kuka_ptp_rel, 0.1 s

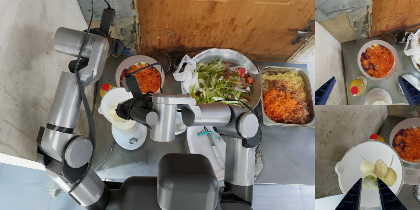R joints -118 -30 46 -92 -84 88 -21, 339 169 442, 39 50 -78, 52 -81 -27, 24. L joints 23 164 39 -54 -31 -72 -93, 535 220 517, 57 -7 -82, -15 -99 -2, 101. Camera 47 52 1261, 34 0 -94, 3 -100 1

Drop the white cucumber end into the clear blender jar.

R: PTP_REL {A1 -0.01, A2 -0.04, A3 -0.07, A4 0.06, A5 0.02, A6 0.08, A7 -0.02}
R: GRIP(17.3)
